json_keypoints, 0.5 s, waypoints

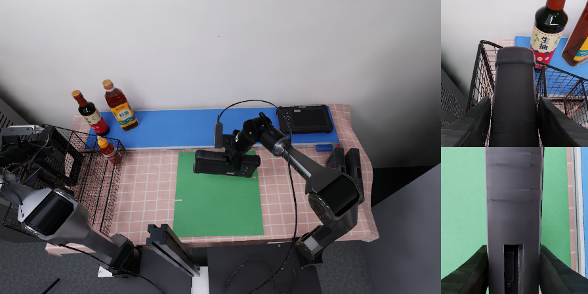R 280 -50 185, 10 34 -93, 99 -8 7, 37. L 334 554 257, 77 0 -64, -1 -100 -1, 38. Camera -140 -20 965, 51 -1 -86, -5 -100 -2
{"right": {"points": [268.2, -90.8, 297.2, 251.6, -47.6, 182.9, 307.9, -51.9, 187.1]}, "left": {"points": [241.7, 554.2, 333.2, 334.0, 524.8, 256.6, 334.6, 583.2, 257.2]}}

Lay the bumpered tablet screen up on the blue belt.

{"right": {"points": [284.1, -108.6, 295.4, 295.9, -49.4, 191.2, 313.4, -59.0, 189.7]}, "left": {"points": [241.9, 555.3, 333.6, 334.0, 544.1, 256.8, 334.2, 564.1, 256.8]}}
